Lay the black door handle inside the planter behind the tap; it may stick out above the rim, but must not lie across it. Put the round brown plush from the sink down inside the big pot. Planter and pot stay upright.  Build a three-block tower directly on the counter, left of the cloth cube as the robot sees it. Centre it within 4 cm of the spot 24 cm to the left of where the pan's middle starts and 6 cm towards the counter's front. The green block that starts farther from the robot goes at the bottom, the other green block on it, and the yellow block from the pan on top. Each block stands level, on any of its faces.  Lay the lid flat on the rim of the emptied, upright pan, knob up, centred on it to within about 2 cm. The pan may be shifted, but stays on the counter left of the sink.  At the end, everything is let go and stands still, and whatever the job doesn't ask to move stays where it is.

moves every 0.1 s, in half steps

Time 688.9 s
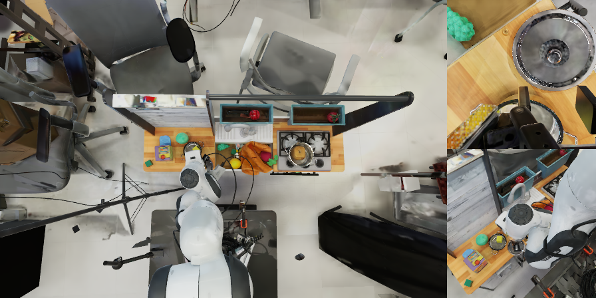C585 R472779260502599516444515419043e488625188

R554544548498496504500
R562548551
R548540547
R552544550500498504500
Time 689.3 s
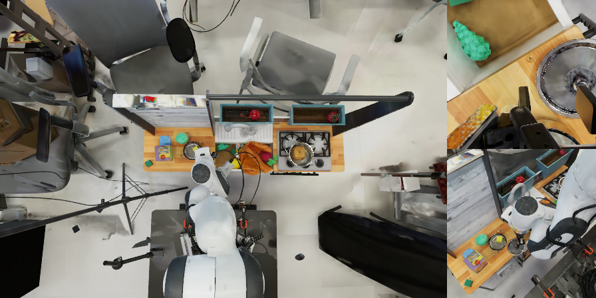C585 R482783262503599515446514417043e495629190

R554546550498498502500
R565550555
R548542551
R552546552500498504500
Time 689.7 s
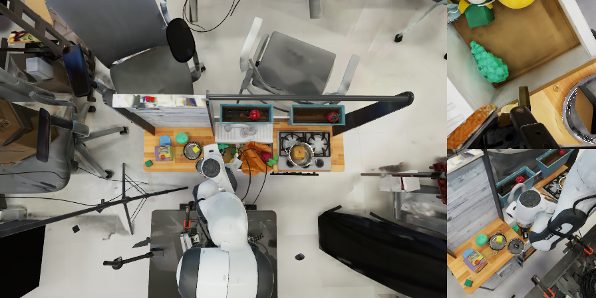C585 R492788266504599513447513416043e501634192

R556550552
R565554557500498504500
R548546551
R546546551500500504500
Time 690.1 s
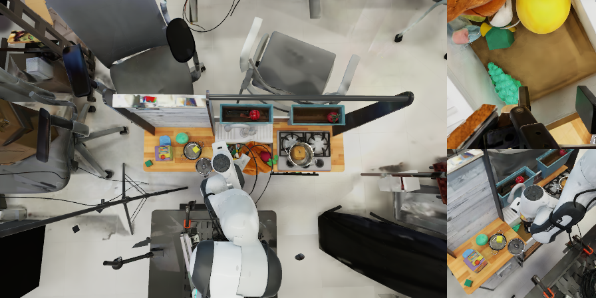C585 R501792269504599511449512415043e507639193

R542544550
R540542550
R536540548503500506500
R531536543503500506500
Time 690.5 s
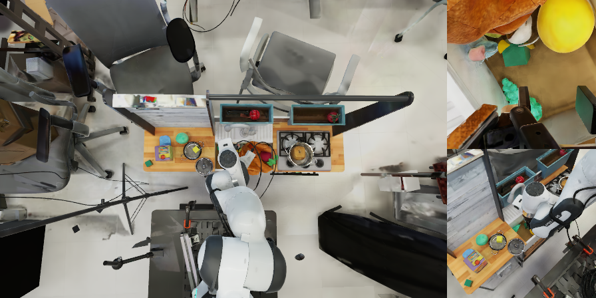C585 R508796272505599510451511414043e511644194

R520532538503502506500
R516528536503502506500
R512526533503502506500
R512524533503502506500
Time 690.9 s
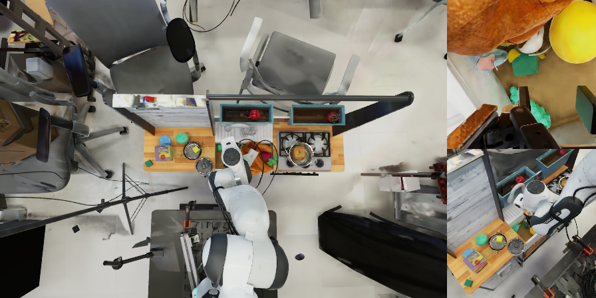C585 R511798274505599509452511413043e513647194

R514524533503504506500
R514526531503504506500
R514526531503504506500
R507522527503504506500
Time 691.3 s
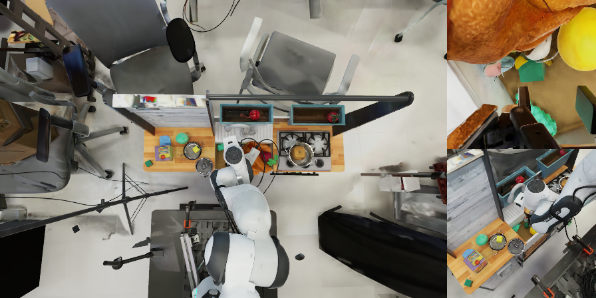C585 R513799275505599509452510413043e514648194

R503520526503504506500
R499518524503504506500
R497516525505504506500
R497516525505504507500
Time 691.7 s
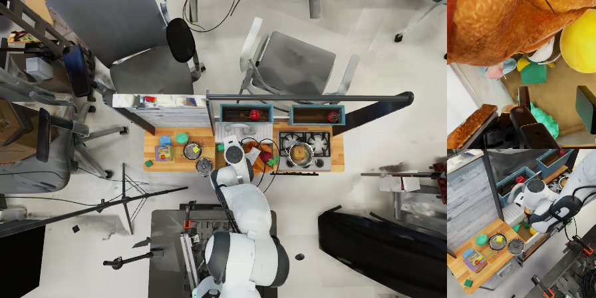C585 R514799275505599509452510413043e514649195

R499516522505504507500
R498514520503504506500
R500512514
R499508508
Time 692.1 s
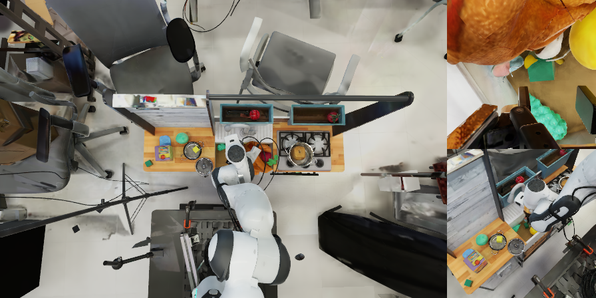C585 R514801277503599510451511414043e516652195

R496502504
R496498500
R498496498
R500496496
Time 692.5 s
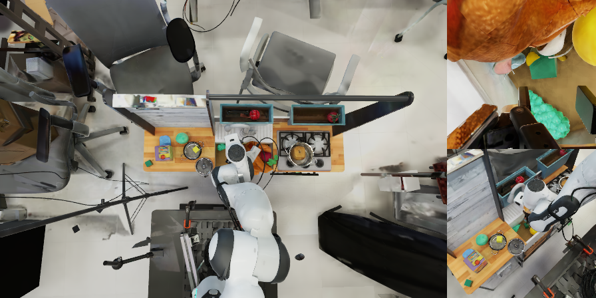C585 R513802279503599511450510414043e516653195

R502496496
R502496496
R502496496
R502496496
R502496496
R502496496
R498522502503508494500
R497548508507518489500
R495570511512530484500
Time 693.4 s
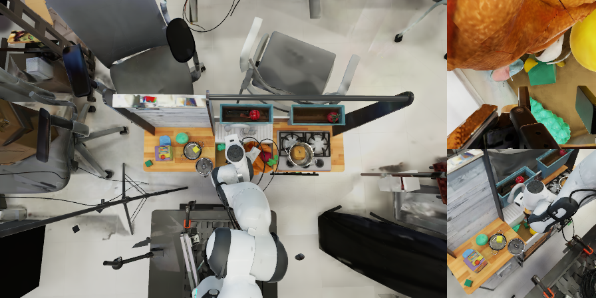C585 R514803278504599510448511415043e515654195

R490580517518534482500
R488568521518526484500
R493558525515516490500
R501548528511510495500
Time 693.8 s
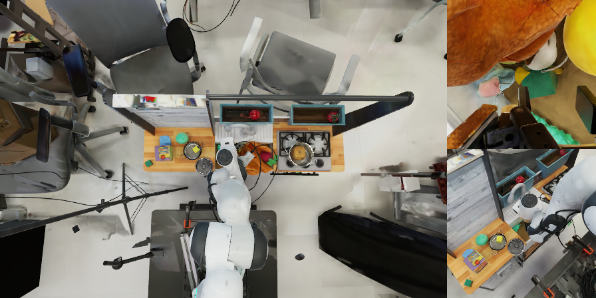C585 R512812277514598513439519423043e503660199

R509534527510506499500
R513534527510506499500
R509534523508504501500
R505536522508504501500
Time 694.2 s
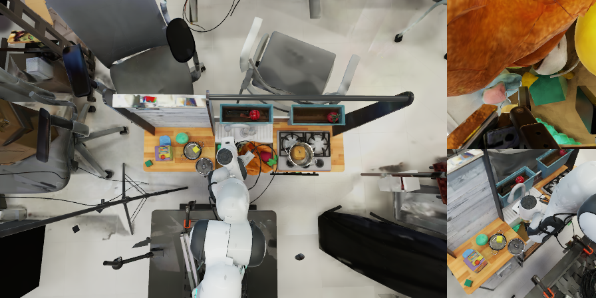C585 R513816279515598513439520424043e502664200

R502532518508504501500
R502530516508504501500
R503530512508504501500
R503530512508504501500
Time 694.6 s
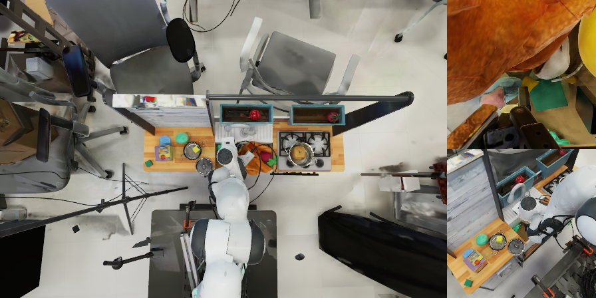C585 R513819279515598514438520424043e502667200

R503532510508502501500
R501526512508502501500
R501522512508502501500
R500516514508502501500
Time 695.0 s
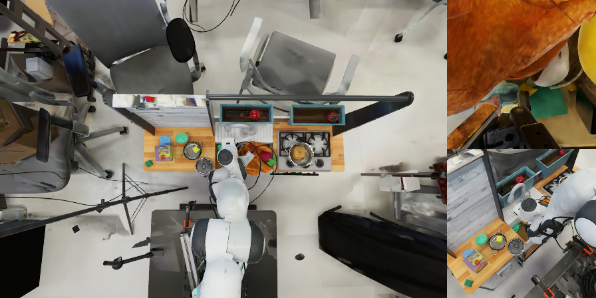C585 R514821278516598514438520424043e502669200

R500512514508502501500
R500512514508502501500
R499512512506502501500
R499512510506502501460
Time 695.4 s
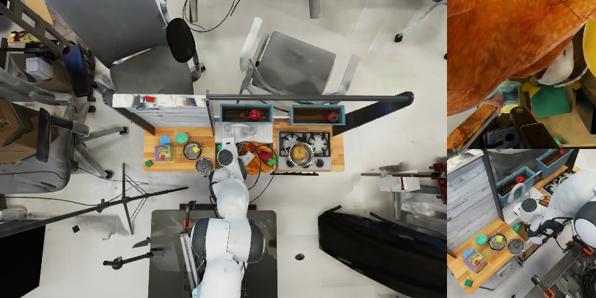C585 R514821279515598515438521425042e502670200

R501510506504502502460
R500506504502502500460
R500506500500500500463
R498506498500500500469
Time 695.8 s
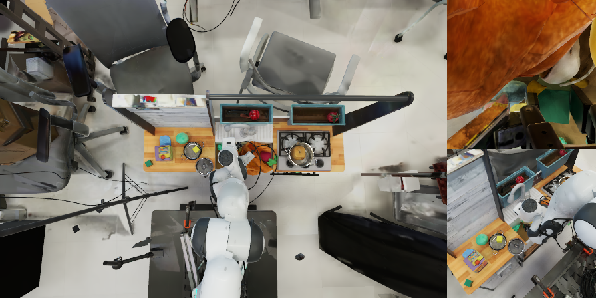C585 R514821280515597517437522426032e502671200

R498506496500500500469
R498506496500500500469
R498506496
R498506496
R498506496
R498506496
R498506496
R498506496
R498506496
R498506496
R498506496
R498506496
R498506496
R498506496
R498506496
R498506496
R498506496
R498506496
R498506496
R499484492
R499462488
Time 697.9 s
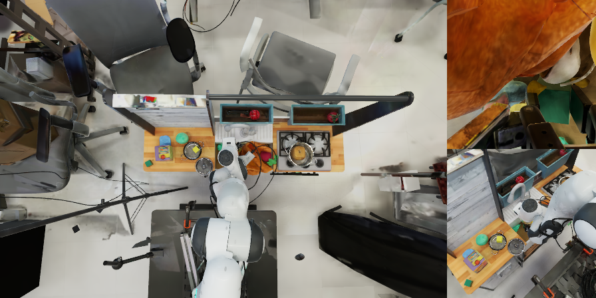C585 R514821281515597517437522426031e502671200

R498438486
R500414486
R483380478498494498490
R464356470498492498490
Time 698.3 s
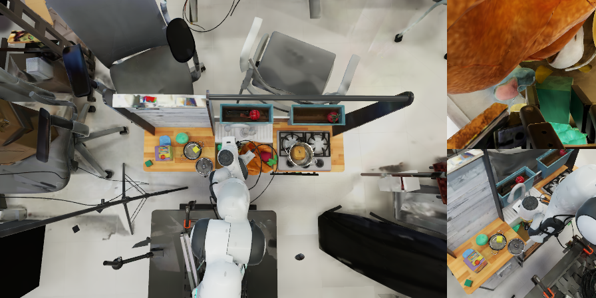C585 R513814282514597519438524425031e502665200

R430348454496492498490
R438380451494494499490
R423384440494494499490
R411392430494494497490
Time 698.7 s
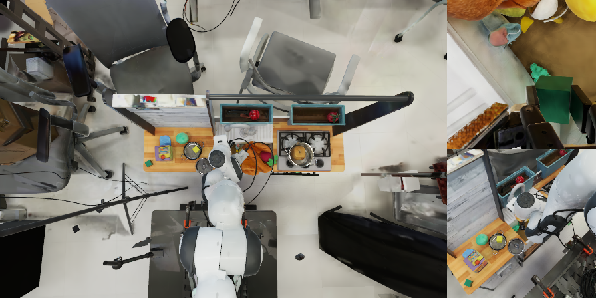C585 R502800281513597520440524423031e496650198

R399390423496494496490
R399396423496496496490
R407402426
R422412431496496496490
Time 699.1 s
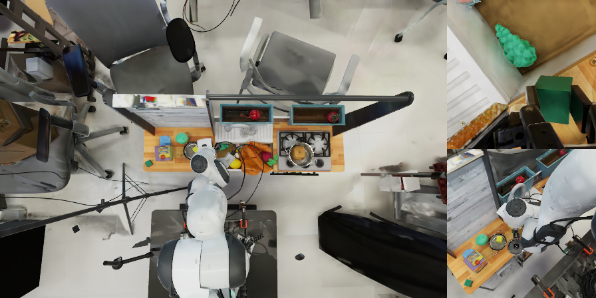C585 R485790275513597520443524422031e486639195

R453428439
R455434443
R451434443496498496490
R439432445
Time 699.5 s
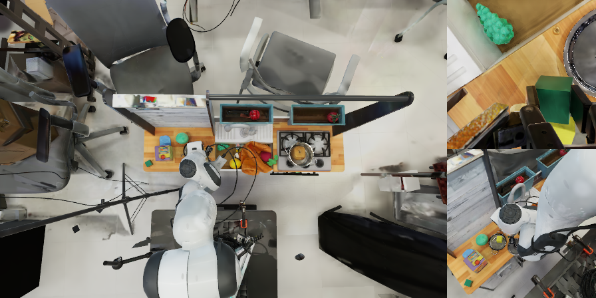C585 R476785272512597521443524421031e481633192

R452438449496498496490
R448438450495498494490
R446438448495496494490
R438436447495496494490
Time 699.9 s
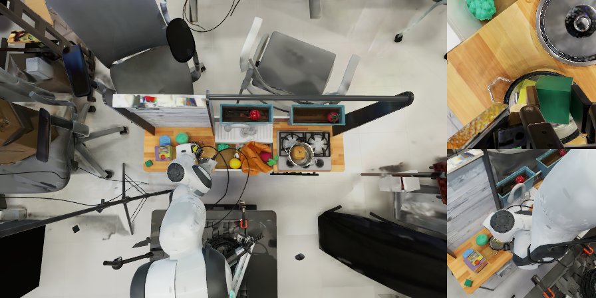C585 R464779269510597522445524420031e476629189

R452442451495498493490
R448442454495498493490
R444444454495498494490
R434442455495496494490
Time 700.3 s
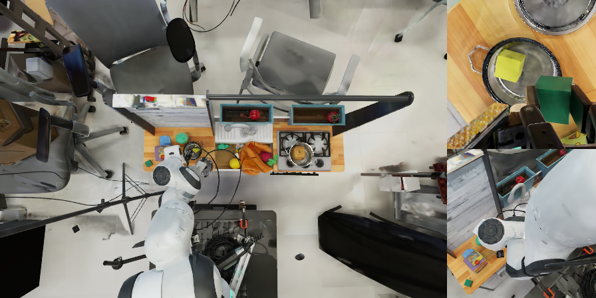C585 R453775266511597522447525419031e471625185

R451450457495498494490
R445450458495498494490
R439450461495498494490
R429450462495498494490
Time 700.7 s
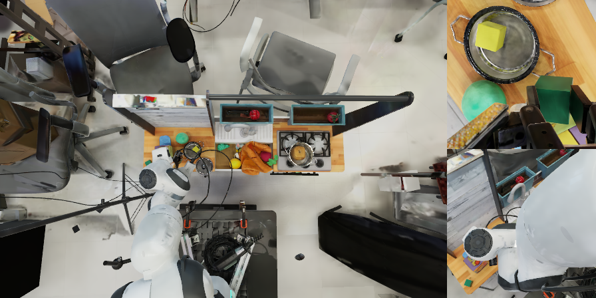C585 R442771264511597523449525418031e467623182

R444454466495498494490
R438456473495498494490
R435458477496498496490
R425460480
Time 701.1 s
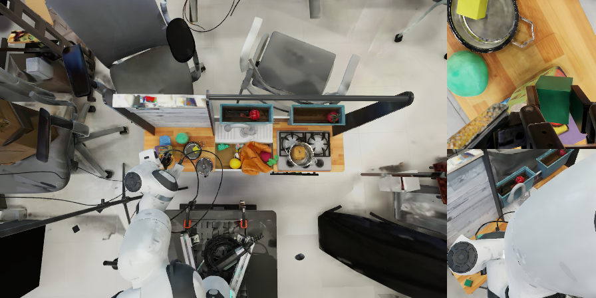C585 R432768263510597523451525417031e463622180

R441464481
R438468483495500494490
R432472486495500494490
R420474489496498496490
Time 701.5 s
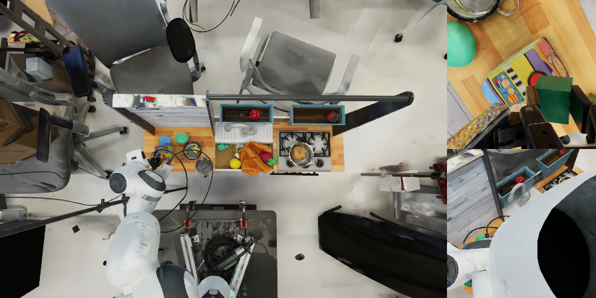C585 R420764262510597524452526416031e459622179

R434480489
R432492490496498496490
R429500492495498494490
R419506493495498494490
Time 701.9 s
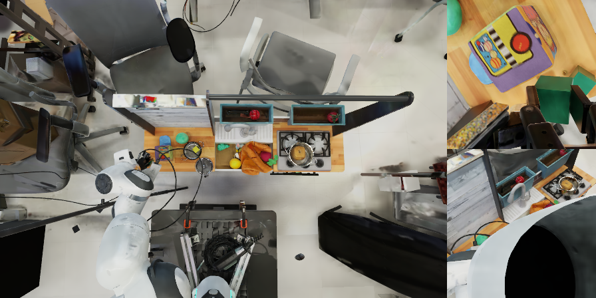C585 R408764263510596525454526415031e455625178

R433506494496500496490
R443520492496500496490
R457530495496498496490
R465536496496498496490
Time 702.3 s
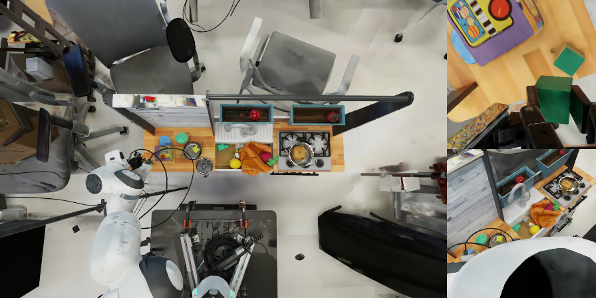C585 R399768263509596525456527415031e451630179

R469534495496498496490
R473526495496500496490
R479512494
R487508493
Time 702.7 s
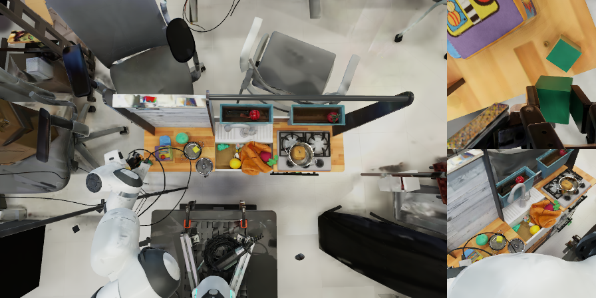C585 R395773263509596525456527414031e448636181

R495506493
R499506492496500496490
R501506492
R501506492
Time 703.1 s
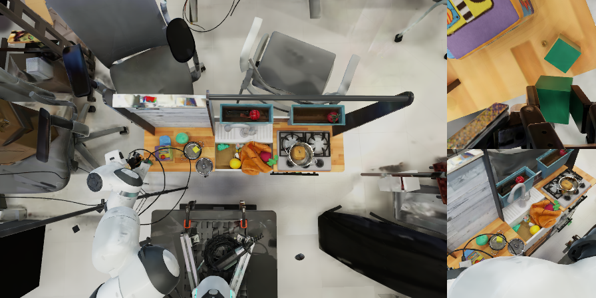C585 R394776263509596525457526414031e447638181

R499508492
R499502492
R499496492
R499490494
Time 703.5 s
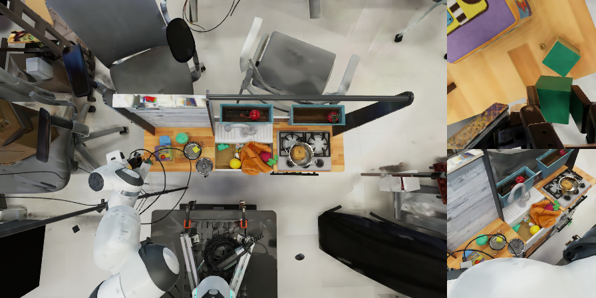C585 R394779263509597524457526414031e447640182

R499488494
R499486492
R501486492
R501488492
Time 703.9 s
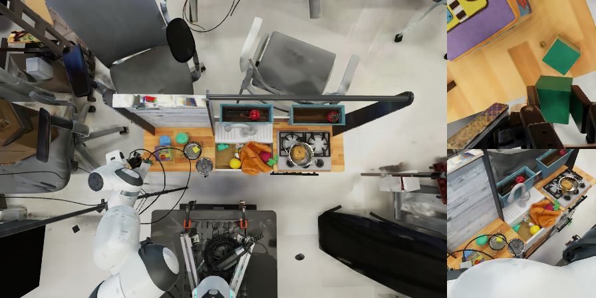C585 R394779263509597525457526414031e447640182

R503488492
R505488493
R506488495
R506492495
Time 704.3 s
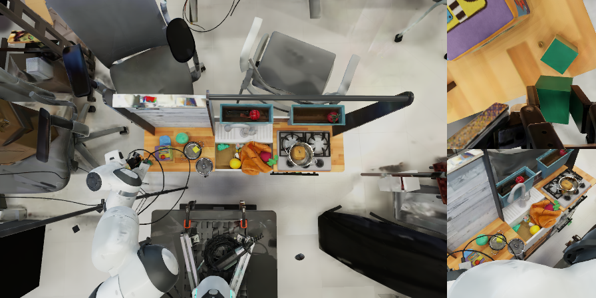C585 R394777263510597524456526414031e446639181

R506496495
R505500493
R503502494
R503502494
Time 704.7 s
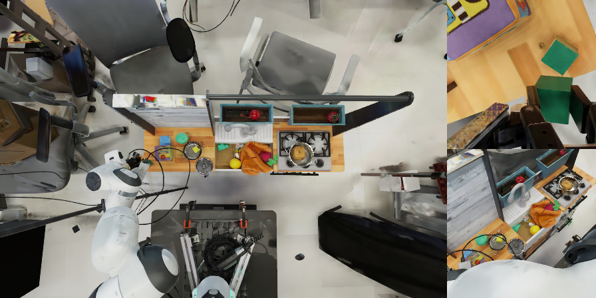C585 R394777262511597524457526414031e446639181

R502500496
hold
hold
hold
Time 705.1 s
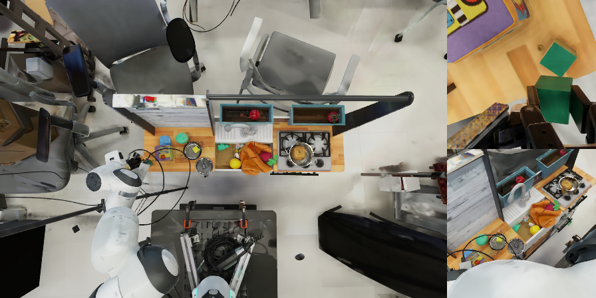C585 R394777262511597523457526413031e447639181

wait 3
R500516502502496500490
R502530504504494500490
R506542503504492502490
R509548505506490501490
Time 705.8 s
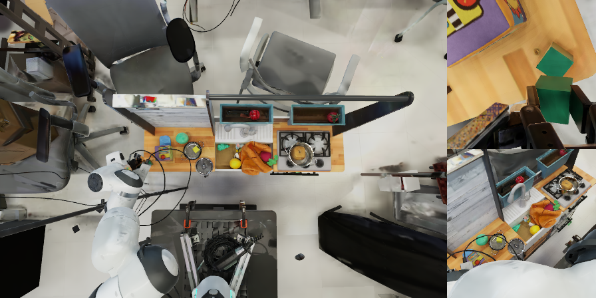C585 R395778261511597523458525413031e446639181

R509548507508490501490
R507542509508490501490
R501536510508492499490
R497530512506494499490
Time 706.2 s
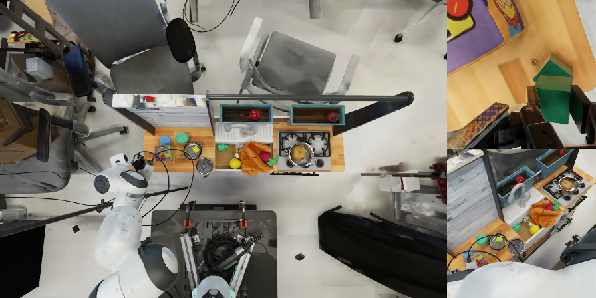C585 R397784260509597524461526412031e446641182

R499526510506496499490
R499526510506496501490
R503526510506496501490
R503526510506496501490
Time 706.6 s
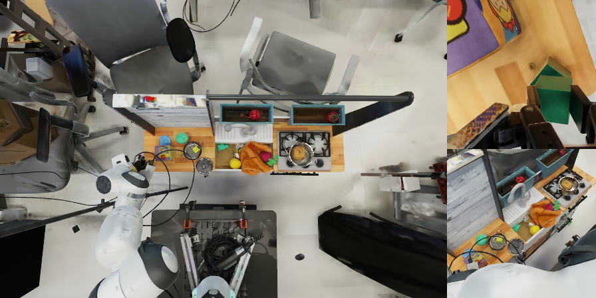C585 R397786259509597524461525411031e445642182

R503522510506498499490
R499518510506498499490
R497514512506498499490
R495512513506498501490
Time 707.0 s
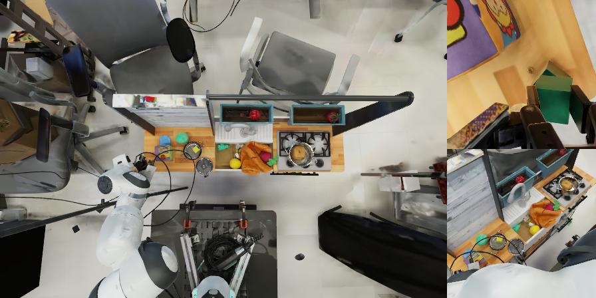C585 R398787259509597524462526411031e445643182

R497512512506498501490
R497512510506500501490
R497510508504500500527
R495506507504500500528
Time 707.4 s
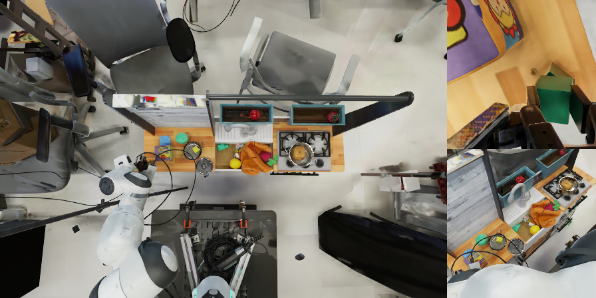C585 R398788260509596526463527411035e445644182

R493502507502500500528
R495500507502502500519
R497500506500502500508
hold
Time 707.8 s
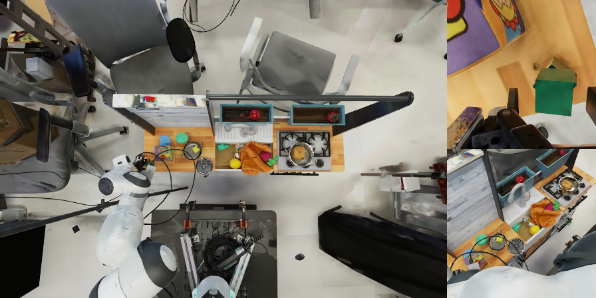C585 R397788261509596527462528412058e444645182

hold
R504500498
R504500498
R504500498
R504500498
R504500498
hold
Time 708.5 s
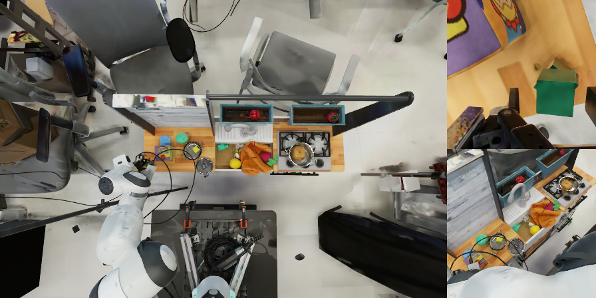C585 R397788261509596527462528412058e444645182

hold
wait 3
R503476494
R507452487
R509440487498512504485
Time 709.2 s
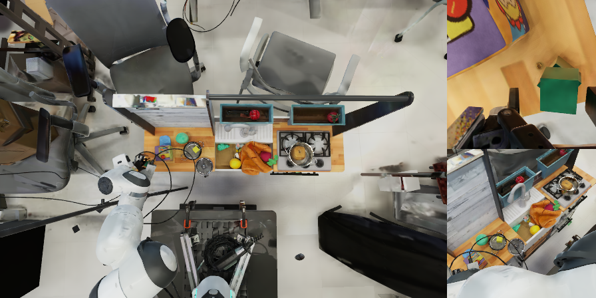C585 R397786262509596527461529412056e445644182

R512432483496524504485
R522438481495536507488
R530446480495544509500
R540456483495548509500
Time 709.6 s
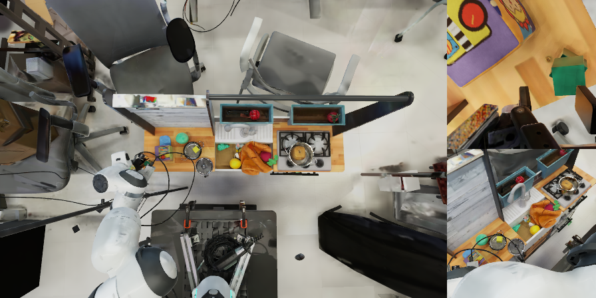C585 R399779263511596526446527420042e446638181

R551462486493550509500
R564464493493552509500
R572466500495552509500
R572470500495552509500
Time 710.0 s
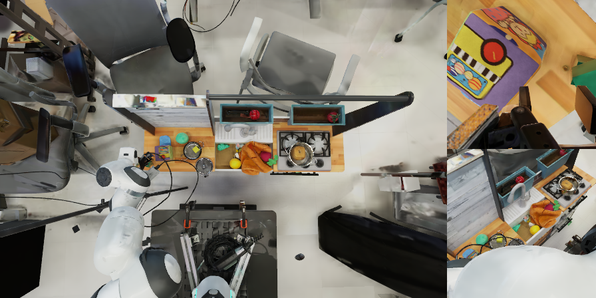C585 R407775265512597520426523437042e449635181

R570474500495552509500
R562480497497552508500
R556482498497552508500
R554486496497552508500
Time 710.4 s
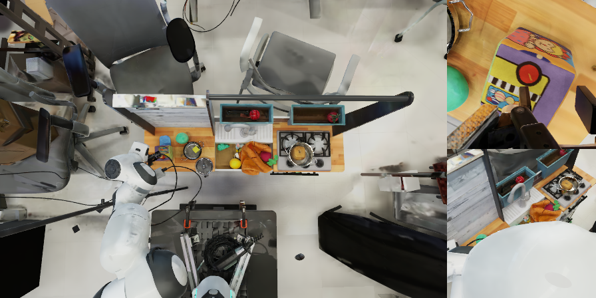C585 R415774267513598516412519456042e452633182

R554488496495552509500
R556490500495552509500
R559492501497552508500
R561494505497552508500
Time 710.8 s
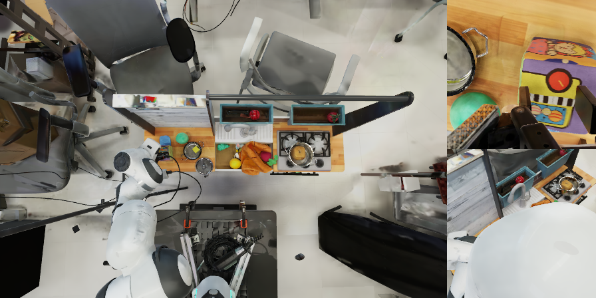C585 R423774269512599511402513483042e455633184

R561498505497552508500
R561502505497552508500
R563504507497552508500
R563508507497552508500
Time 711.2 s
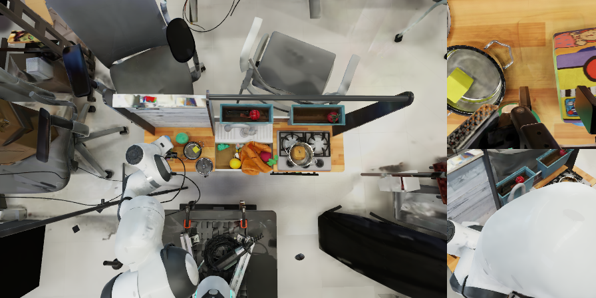C585 R431774271510599507401509506042e458633185

R565514509497552508500
R568520510497552508500
R568524512497554508500
R568528516497554508500
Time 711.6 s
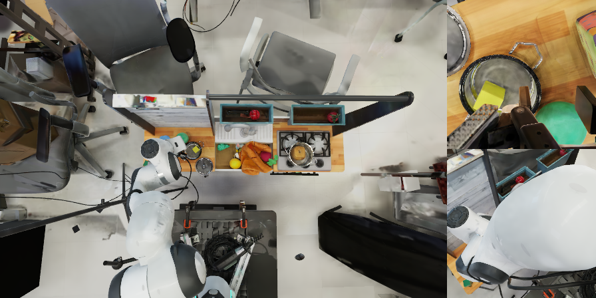C585 R442777273506600503407505535042e463634188

R567528519497552508500
R546522517499536506500
R540520518498532504500
R534520518498530504500
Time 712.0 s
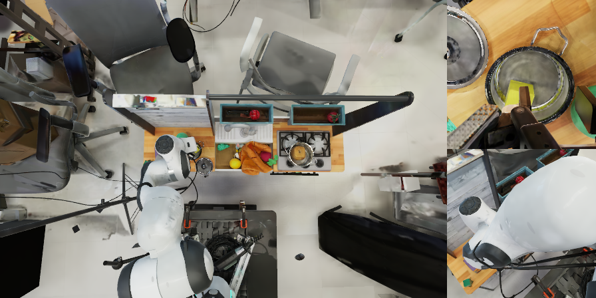C585 R450779275503600501414503552042e466636190

R532518516498528504500
R532518516498526504500
R523514511500518502500
R519512510500516502500
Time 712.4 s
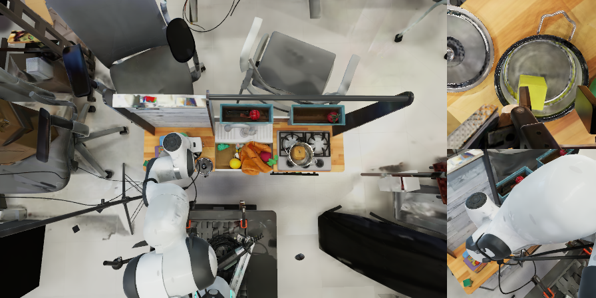C585 R454782277501600500422501562042e469638192

R515510510500514502500
R517510510500514502500
R519512512500514502500
R521512512500516502500
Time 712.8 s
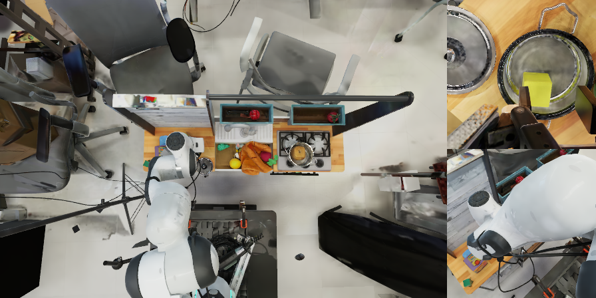C585 R456783277500600499426500567042e469639192

R519512510500514502500
R515508508500510500500
R509506507500508500500
R505504506
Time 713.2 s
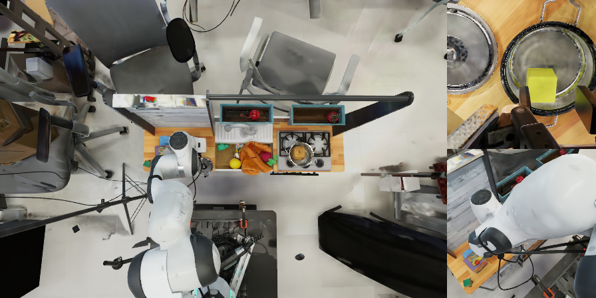C585 R458784278499600499428500570042e470640193

R505504506
R504504504
R504504504
R504502504
